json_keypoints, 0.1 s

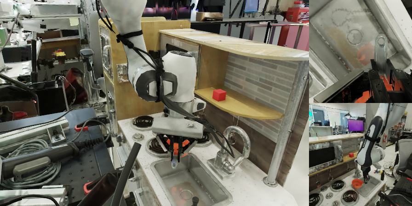R 555 31 67, -2 -3 -100, -85 52 0, 18. Camera 295 -485 534, 31 85 -42, 94 -34 0
{"arm": {"points": [557.0, 34.2, 186.9, 570.8, 20.9, 67.0, 538.4, 40.8, 67.1]}}

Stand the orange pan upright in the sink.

{"arm": {"points": [567.5, 1.7, 186.1, 575.9, -6.1, 66.2, 557.3, 1.2, 66.1]}}
